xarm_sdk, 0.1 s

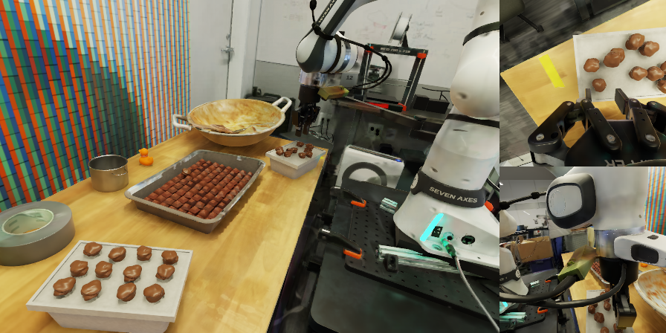R 393 -281 115, 0 0 -100, 34 94 0, 37. Camera 194 665 417, 34 -83 -44, -90 -42 11
arm.set_servo_cartesian([392.9, -281.5, 114.7, -179.9, 0.2, 160.4])
arm.set_gripper_position(382)

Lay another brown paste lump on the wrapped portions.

arm.set_servo_cartesian([394.8, -282.7, 97.1, -180.0, 0.1, 160.4])
arm.set_gripper_position(376)
